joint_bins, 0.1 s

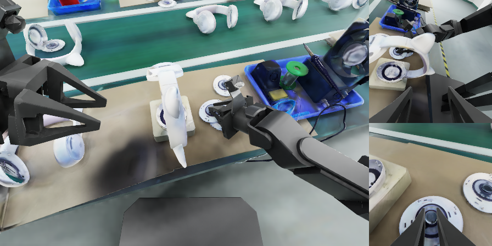R joints -19 36 54 -122 -31 -22 43, 483 -57 22, 67 55 -50, 64 -77 1, 16. L joints 78 -81 -88 131 99 -29 -31, 348 152 208, 3 -89 -45, -93 -18 31, 49. Torso joints 160. Base. Camera 220 27 397, 50 0 -87, 0 -100 0

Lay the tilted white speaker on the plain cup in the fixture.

128 128 128 126 125 128 133 17 128 128 128 128 128 128 128 128 128 128 128 128
